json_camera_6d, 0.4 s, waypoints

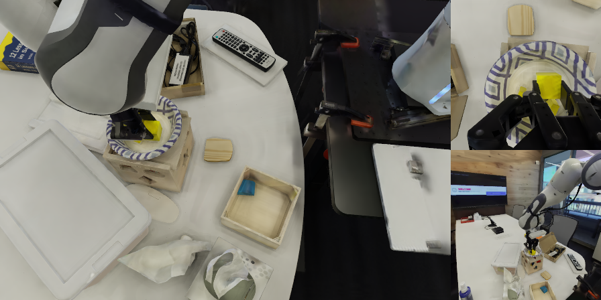R -151 -44 589, 22 41 88, -10 91 -40, 30. Camera 679, -1 -45 -90
{"arm": {"position": [-0.151, -0.044, 0.589], "rotation": [0.971, -0.001, -0.240, -0.098, 0.910, -0.403], "gripper": 0.030}}

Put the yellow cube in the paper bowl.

{"arm": {"position": [-0.160, -0.034, 0.597], "rotation": [0.973, -0.020, -0.228, -0.084, 0.895, -0.438], "gripper": 0.043}}
